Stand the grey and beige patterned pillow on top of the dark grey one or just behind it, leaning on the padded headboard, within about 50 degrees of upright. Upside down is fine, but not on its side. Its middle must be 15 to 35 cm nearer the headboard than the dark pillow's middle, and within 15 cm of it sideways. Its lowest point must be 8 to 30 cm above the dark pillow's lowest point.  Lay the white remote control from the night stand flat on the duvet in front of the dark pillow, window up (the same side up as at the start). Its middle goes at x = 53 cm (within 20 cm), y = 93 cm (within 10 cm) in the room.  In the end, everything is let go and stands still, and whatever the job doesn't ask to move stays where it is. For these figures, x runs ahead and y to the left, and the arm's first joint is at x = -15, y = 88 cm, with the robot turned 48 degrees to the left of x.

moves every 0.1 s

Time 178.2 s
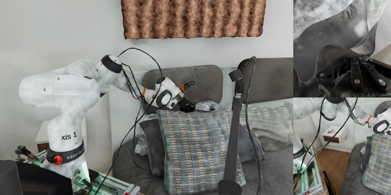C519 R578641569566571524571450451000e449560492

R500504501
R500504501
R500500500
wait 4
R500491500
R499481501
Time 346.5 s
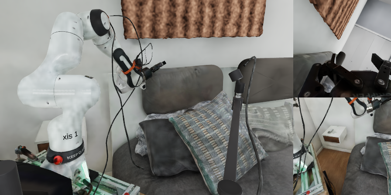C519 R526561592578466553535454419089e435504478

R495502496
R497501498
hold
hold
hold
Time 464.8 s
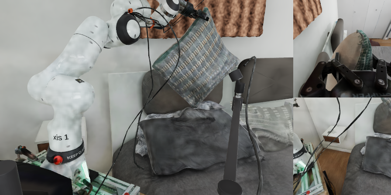C519 R586495586584540537539503408074e469510470

R499495503
R499495503
R499497503
R500498502
hold
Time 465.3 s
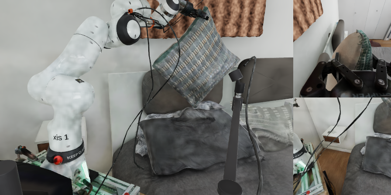C519 R586494586584539538540504408074e469510470

hold
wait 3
R501501498
R503502496
R503502496
R504502495
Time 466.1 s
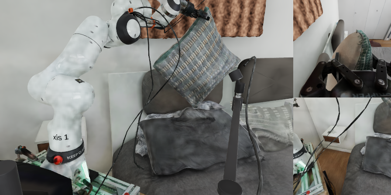C519 R587495585584538538540504408074e469509469

R503502496
R503502496
R503501496
R503502496
R503504496
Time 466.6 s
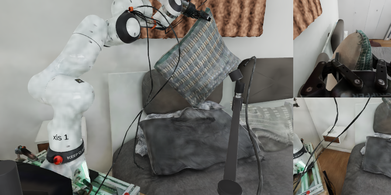C519 R589496584584538538540504408074e469508468

R502504496
R500504498
R499504499
R500504499
R500504499
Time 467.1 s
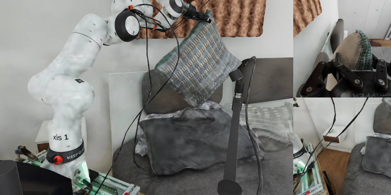C519 R589498583584539539540504408074e469507468

R500504499
R499505499
R499506499
R500508499
R500509499
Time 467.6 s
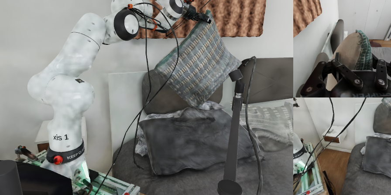C519 R589499583584538539540504409074e468506467

R500510499
R500500500500500500490
hold
hold
R500502500
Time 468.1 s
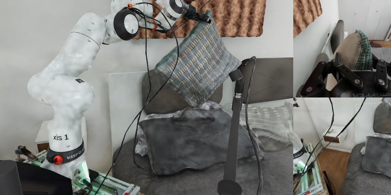C519 R589498583584537539540504409074e467505467

R500502500
R497502499
R493502498500500499490
R487502496501500497490
R483502495501501497490
R480502493501501496490
R477502493501501496490
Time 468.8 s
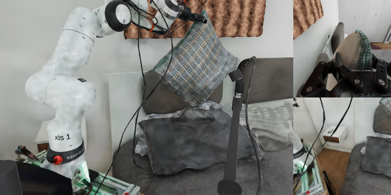C519 R582498582586532539540503409074e460497463

R472503491501501494490
R469503490502501494490
R466504490501501493490
R466505489502500493490
R466506490502500493490
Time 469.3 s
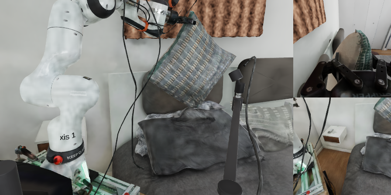C519 R565500578589521540541501409074e447486456

R466506490502501493490
R466507491501501493490
R465509492501501493490
R467510491501500493490
R467511492501500493490
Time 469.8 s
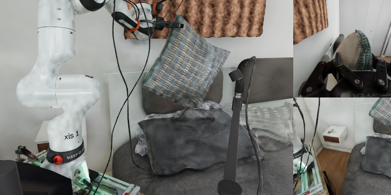C519 R549504576591510540540499408074e440480448

R469512492501500493490
R470513492501501493490
R474513493501500493490
R477514493501500493490
R485514494501500494490
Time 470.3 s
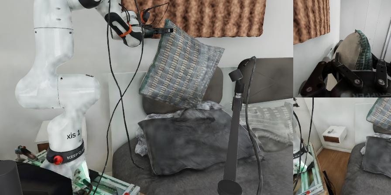C519 R533510573592496540540495408074e437477442

R489516495501501494490
R493520496501501493490
R496523497501500492490
R499523498501500493490
R502520498501500495490
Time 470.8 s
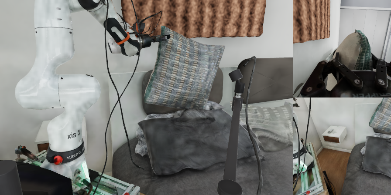C519 R531518572591484539538492408074e435478446

R506519499501500495490
R509518499501500496490
R509515498501500497490
R507510499500499498490
R506507499500499498490
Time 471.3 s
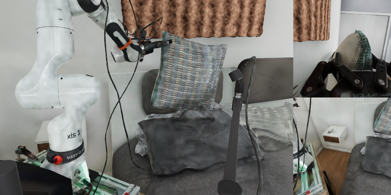C519 R534524572589478539538491408074e433481452

R507507499
R506507500501500498490
R506507500
R506507500
R505504499500500499490
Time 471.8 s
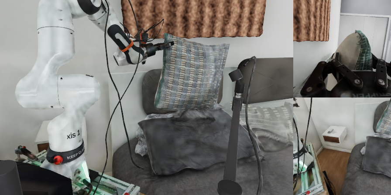C519 R536527573589475538537491408074e433483455

R503503499
R501503499
R500502499
R501501498
hold
hold
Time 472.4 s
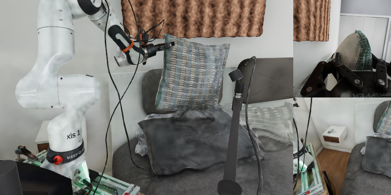C519 R537527573589475539537491408074e433484456

hold
hold
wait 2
R499499501
R499498501
R499498501
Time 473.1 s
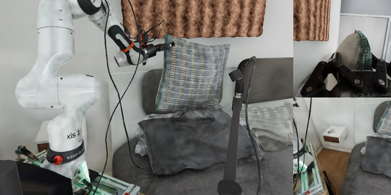C519 R537528572589475539537490408073e433484456

hold
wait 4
R503501498
R506501496501500500490
R511502493502500500490
R513502493503500499490
